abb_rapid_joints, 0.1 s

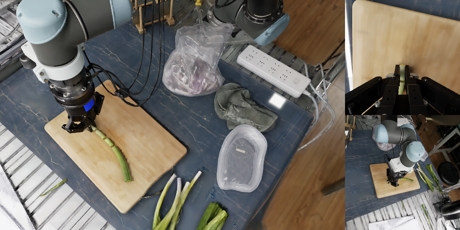R joints -16 -69 91 -110 -90 72, 617 -64 33, 0 0 -100, -100 -8 0, 10. Camera 793 317 754, -41 -27 -87, -60 80 4
MoveAbsJ [-15.7,-69.4,90.7,-110.4,-89.8,71.5], vmax, fine, tool0;
g_MoveTo 10.4;

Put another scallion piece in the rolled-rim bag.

MoveAbsJ [-15.4,-71.4,87.5,-105.4,-89.8,71.6], vmax, fine, tool0;
g_MoveTo 9.7;
